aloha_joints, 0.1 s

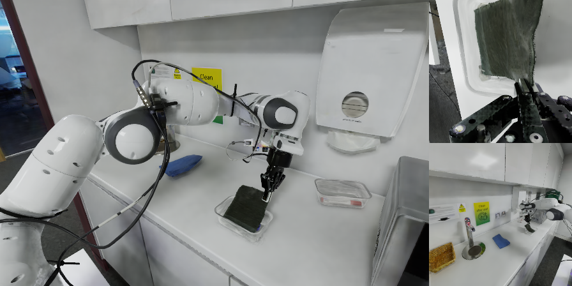R joints -10 44 -15 -61 4 81 69, 599 -240 93, -40 3 -91, 91 -5 -40, 5. Camera 48 -543 578, 65 63 -42, 68 -73 -4
[-0.181, 0.771, -0.267, -1.063, 0.077, 1.418, 1.205, 0.06]

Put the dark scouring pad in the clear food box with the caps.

[-0.181, 0.767, -0.267, -1.078, 0.077, 1.424, 1.210, 0.00]
